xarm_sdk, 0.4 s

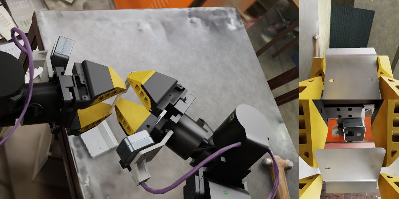R 229 -242 203, 73 67 -13, 16 3 99, 59. L 222 -213 203, 7 -100 2, 14 3 99, 60. Camera -5 1 714, 36 -45 -82, -18 -89 41
right.set_servo_cartesian([229.4, -241.9, 203.2, 97.8, -5.0, 132.2])
right.set_gripper_position(544)
left.set_servo_cartesian([222.3, -213.1, 203.2, 88.7, 8.1, 3.7])
left.set_gripper_position(544)

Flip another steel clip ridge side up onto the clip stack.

right.set_servo_cartesian([224.0, -245.8, 203.8, 97.8, -5.1, 132.5])
right.set_gripper_position(751)
left.set_servo_cartesian([222.3, -213.1, 204.1, 88.8, 8.2, 3.7])
left.set_gripper_position(479)
